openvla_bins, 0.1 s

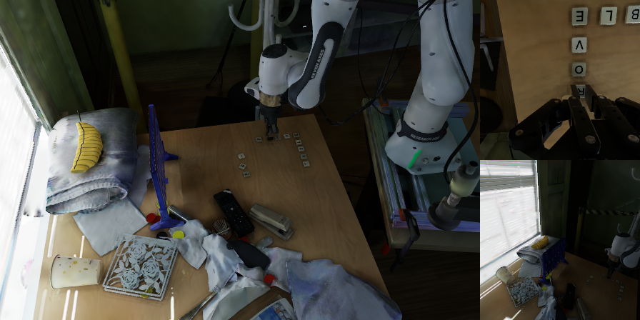R 103 -85 1382, 2 64 77, 14 76 -63, 17. Camera 1020, 0 -65 -76

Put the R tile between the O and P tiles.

128 128 128 128 128 129 0
